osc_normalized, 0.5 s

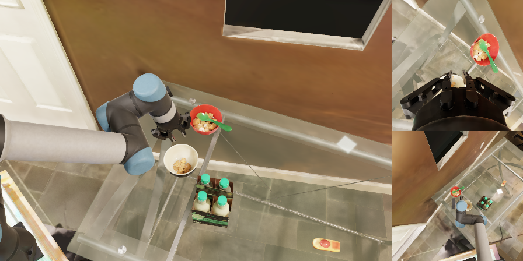R 598 -69 104, 22 -8 -97, 91 -34 23, 28. Camera 229 -559 1083, 37 40 -84, 73 -68 0

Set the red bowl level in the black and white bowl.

[0.316, 0.119, -0.009, -0.016, -0.045, 0.000, 0.34]
